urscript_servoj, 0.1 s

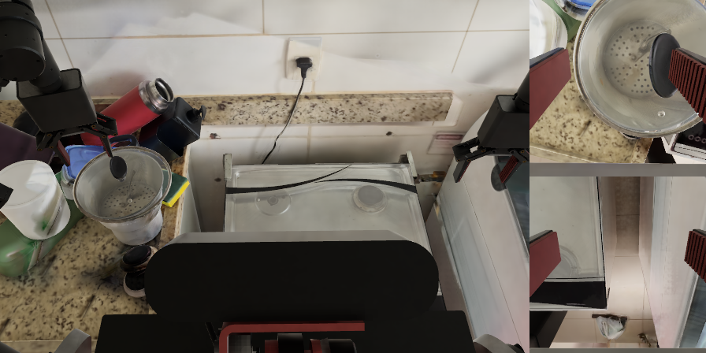R joints -69 62 126 -110 44 141 16, 456 -427 161, 3 3 -100, -2 -100 -3, 86. L joints 25 62 -69 -105 -63 132 -86, 459 358 253, 18 6 -98, 27 -96 -1, 72. Camera -152 12 941, 63 1 -78, -1 -100 -2
servoj([-1.1956, 1.0747, 2.2051, -1.9279, 0.7624, 2.4627, 0.2777]) # right
rq_move(0) # right
servoj([0.4397, 1.0773, -1.2079, -1.8260, -1.0987, 2.3007, -1.4964]) # left
rq_move(39) # left

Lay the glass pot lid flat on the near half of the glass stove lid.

servoj([0.3818, 1.1260, -1.1405, -1.7690, -1.0499, 2.2787, -1.5385]) # left
rq_move(33) # left
